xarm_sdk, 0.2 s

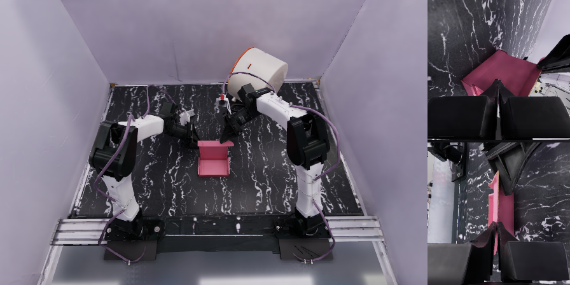R 324 -15 126, -31 86 -42, 81 1 -58, 5. L 319 65 74, 2 -81 -58, 5 -58 81, 0. Camera -127 16 856, 51 0 -86, -1 -100 0
right.set_servo_cartesian([323.9, -15.5, 126.5, -125.8, -44.4, 46.3])
right.set_gripper_position(42)
left.set_servo_cartesian([319.1, 64.5, 73.6, 125.5, 1.4, 2.6])
left.set_gripper_position(0)

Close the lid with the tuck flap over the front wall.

right.set_servo_cartesian([321.1, -16.0, 132.8, -127.7, -45.7, 47.8])
right.set_gripper_position(0)
left.set_servo_cartesian([319.1, 64.6, 73.8, 125.5, 1.5, 2.6])
